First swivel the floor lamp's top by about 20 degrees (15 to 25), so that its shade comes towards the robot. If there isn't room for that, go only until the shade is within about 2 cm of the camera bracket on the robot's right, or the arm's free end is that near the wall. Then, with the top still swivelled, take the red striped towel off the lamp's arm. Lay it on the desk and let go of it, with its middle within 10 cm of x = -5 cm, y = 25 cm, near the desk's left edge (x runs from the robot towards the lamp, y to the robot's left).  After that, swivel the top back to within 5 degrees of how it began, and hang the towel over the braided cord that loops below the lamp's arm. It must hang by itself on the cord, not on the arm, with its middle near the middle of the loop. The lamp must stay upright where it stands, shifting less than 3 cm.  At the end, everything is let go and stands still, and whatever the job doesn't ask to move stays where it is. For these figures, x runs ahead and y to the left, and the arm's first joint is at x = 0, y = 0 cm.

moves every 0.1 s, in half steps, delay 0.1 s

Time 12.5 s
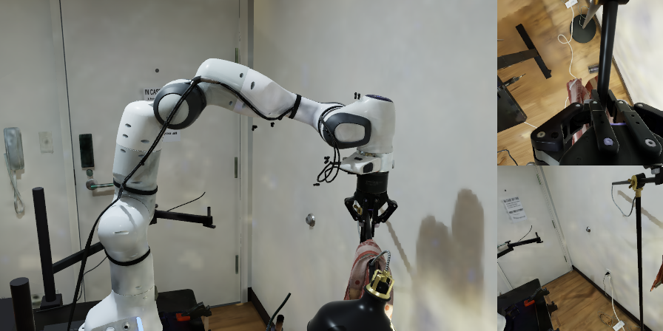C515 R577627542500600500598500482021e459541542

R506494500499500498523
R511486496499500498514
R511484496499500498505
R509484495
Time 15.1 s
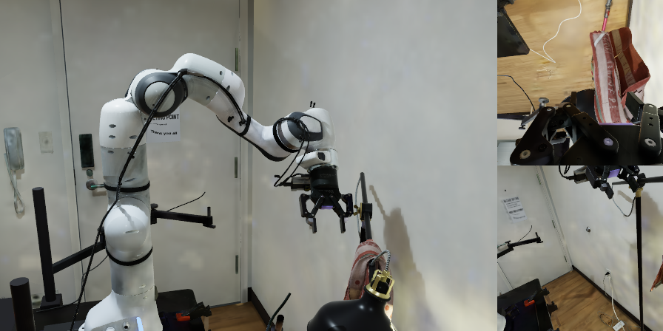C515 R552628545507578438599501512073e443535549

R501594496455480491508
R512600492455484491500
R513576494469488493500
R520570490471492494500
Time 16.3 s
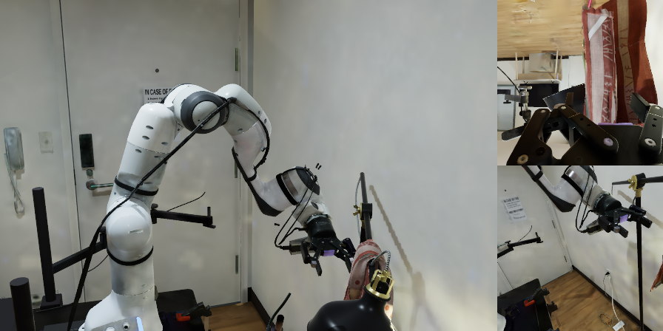C515 R558653538519542411598500520081e466546557

R517522501489496499500
R515520502489496499500
R515520502489496499500
R513518502491496499500
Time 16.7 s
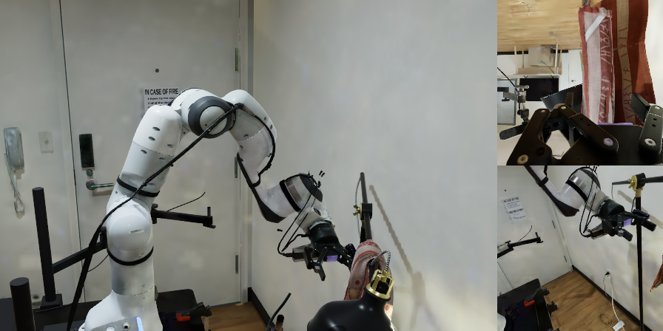C515 R560655536519538409598500520081e469549559

R509514503494496500500
R508510506
R504506507
R502504508
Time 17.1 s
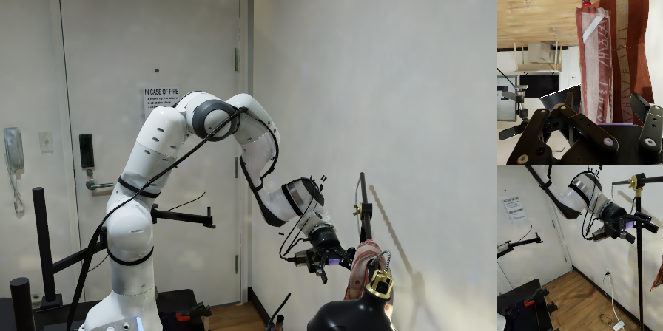C515 R561657536519535408598499520081e472551560

R502504508
R502504508
R500504506
R499504504
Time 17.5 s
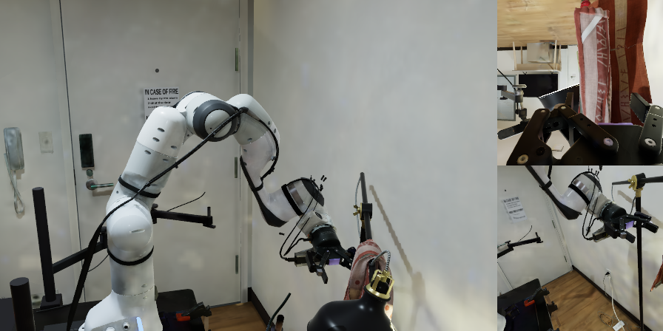C515 R562657536520535408598500521081e472551560

hold
hold
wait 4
R507510475
R514520450
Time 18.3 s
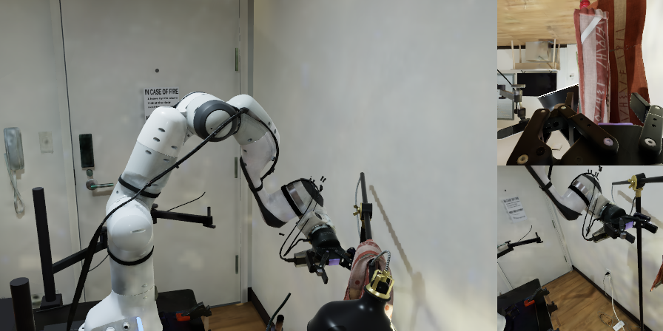C515 R562657537520534408598500522081e472551561

R521528431
R524536422
R518532442
R515528452
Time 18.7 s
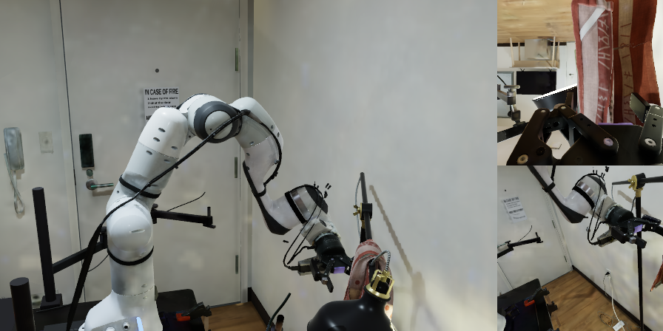C515 R564660527520533408598501522081e474552559

R513526460
R509520474
R508520472
R508520472
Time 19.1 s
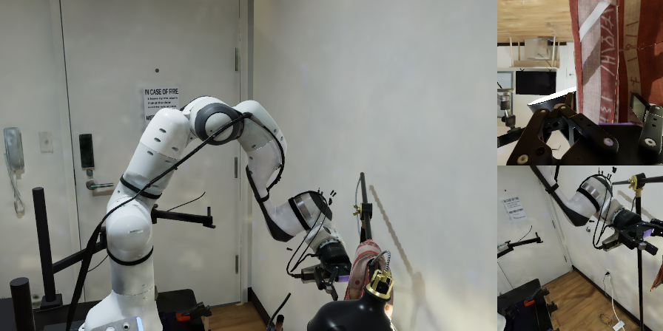C515 R566662522520533408598501522081e475553558

R508522470
R506520477
R506518479
R505518482
